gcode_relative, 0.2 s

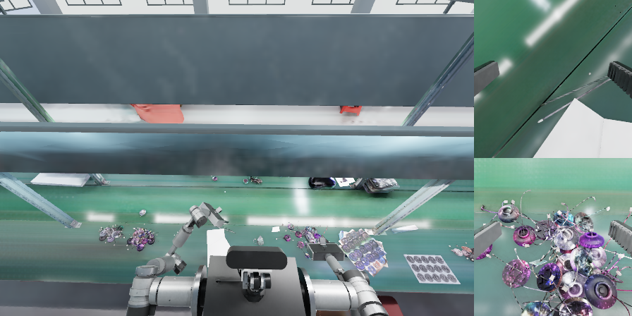R 316 -399 118, 79 0 -62, 1 -100 1, 92. L 445 155 91, 31 -40 -86, -74 -67 5, 92. Camera -97 44 1202, 70 2 -72, 2 -100 0

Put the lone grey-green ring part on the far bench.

T2 G91 G1 X-25.3 Y-83.6 Z-11.9 A-3.7 B-3.7 C-13.7 S92.0
